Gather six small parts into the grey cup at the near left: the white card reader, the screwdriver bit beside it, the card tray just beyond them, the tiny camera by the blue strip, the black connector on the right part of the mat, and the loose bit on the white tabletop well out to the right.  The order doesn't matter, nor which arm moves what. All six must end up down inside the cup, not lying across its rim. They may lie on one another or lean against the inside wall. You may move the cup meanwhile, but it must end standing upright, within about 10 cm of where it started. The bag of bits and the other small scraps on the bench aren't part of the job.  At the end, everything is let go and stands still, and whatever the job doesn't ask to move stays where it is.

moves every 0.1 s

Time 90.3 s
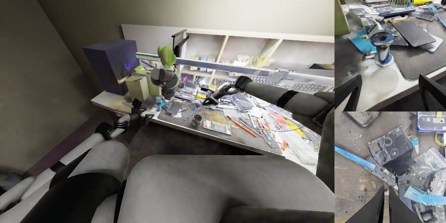C546 R564608374454587516536501593006e609537284 L473606353566532568572500431072e415575237

R491488473501509496500
R489488473500509496500
R486487473500509497500
R484487475500509497500
R482487476500509497500
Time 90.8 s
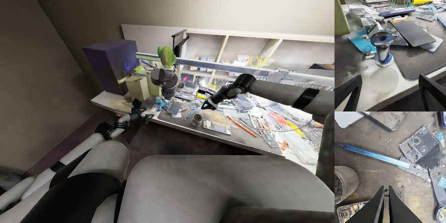C546 R556603359462590521550501586006e613531277 L473606353566532568572500431072e415575237

R479487477500508497500
R482487475500508497500
R483486474499509497500
R487488476499508497500e502501498
R490499483500506498500
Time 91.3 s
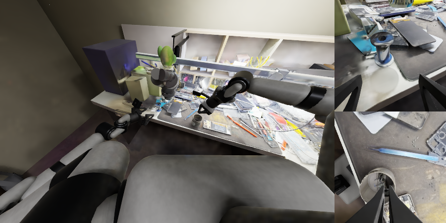C546 R546598345469592524562501579006e613530276 L473606353566532568572500431072e415575237

R493510489501505499500
R498510495501503499500
R497511498
R497510503
R499511504
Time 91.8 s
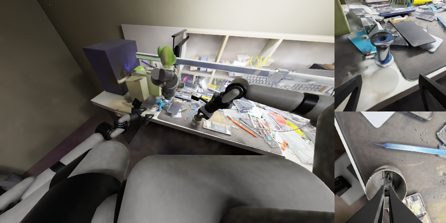C546 R546603342471593524565501576006e613533276 L473606353566532568572500431072e415575237

R499507503e498498502
R499505505e498496502
R500503507
R499502508
R498504505
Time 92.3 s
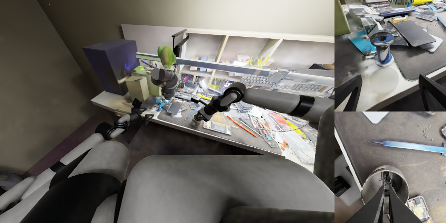C546 R546607342471593524565500576006e613533276 L473606353566532568572500431072e415575237

R498506504
R498506504
R499503504
R498499505
R498499504
R499499504
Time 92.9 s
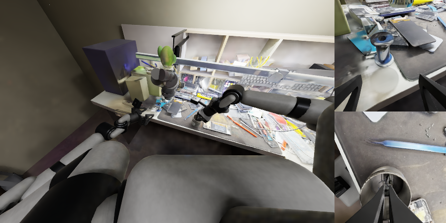C546 R546609342471593525565500576006e613534277 L473606353566532568572500431072e415575237

R499499504
R499499503
R499499502
hold
hold
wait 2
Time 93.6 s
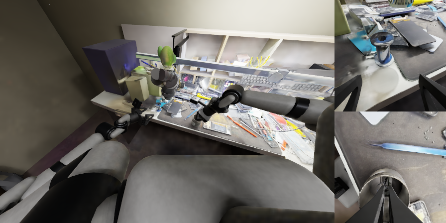C546 R546609343471592525565499576006e613535277 L473606353566532568572500431073e415575237

R500499500500500500514
R500499500500500500508
hold
hold
hold
